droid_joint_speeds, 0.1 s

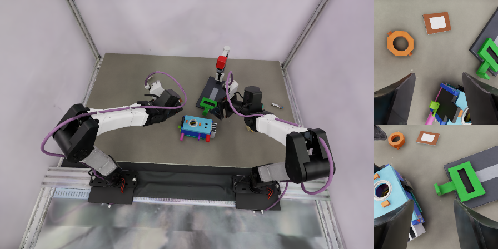R joints 14 77 34 13 -36 -10, 321 -127 125, 54 74 -40, 76 -63 -14, 58. L joints -45 87 50 -12 -32 -63, 316 79 106, 77 -3 -64, 30 -86 41, 70. Camera -192 -1 869, 49 1 -87, 4 -100 2

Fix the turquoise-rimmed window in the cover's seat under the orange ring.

[-0.18, 0.01, 0.02, -0.06, 0.19, 0.09, 0.34, 0.11, 0.23, 0.45, -0.55, -0.02, -0.31, 0.20]
